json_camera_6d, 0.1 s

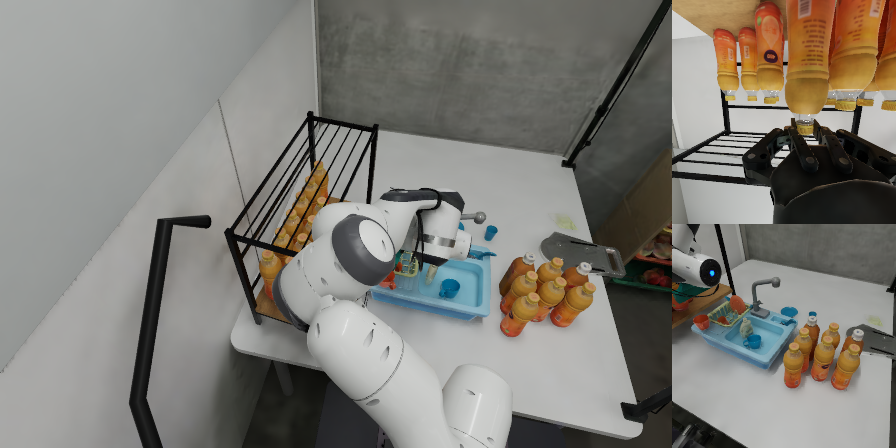R 19 -10 1080, -91 -20 36, -39 70 -60, 32. Camera 1152, 0 -65 -76
{"arm": {"position": [0.019, -0.010, 1.080], "rotation": [0.137, 0.686, 0.715, -0.392, 0.700, -0.597], "gripper": 0.032}}

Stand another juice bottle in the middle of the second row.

{"arm": {"position": [0.067, -0.032, 1.032], "rotation": [0.123, 0.690, 0.713, -0.431, 0.684, -0.588], "gripper": 0.000}}
